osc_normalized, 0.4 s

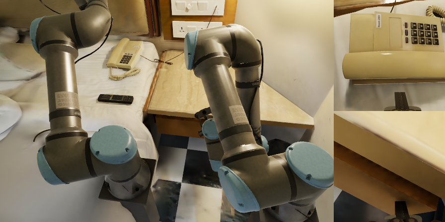R 387 -22 96, 63 -1 -78, 36 -88 30, 0. L 757 580 379, -6 -37 -93, -99 14 0, 0. Camera -328 2 1023, 65 17 -74, 17 -98 -8

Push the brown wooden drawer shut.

[0.015, -0.003, 0.005, 0.014, -0.014, -0.028, 1.00, 0.000, 0.000, 0.000, 0.000, 0.000, 0.000, 1.00]
